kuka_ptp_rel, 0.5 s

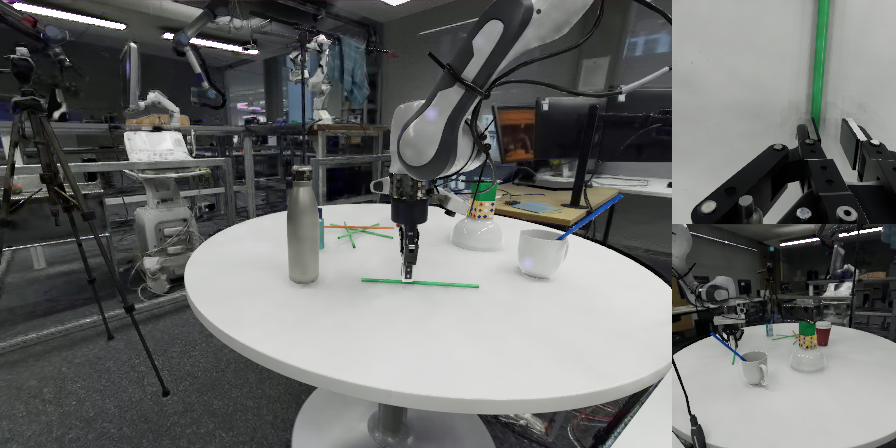R joints 21 29 -6 -123 6 150 -40, 546 141 30, -1 -2 -100, -78 63 -1, 23. Camera 85 620 312, 81 -52 -26, -54 -84 1

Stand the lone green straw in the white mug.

PTP_REL {A1 -0.22, A2 0.75, A3 0.23, A4 0.26, A5 -0.02, A6 0.50, A7 0.00}
GRIP(24.0)
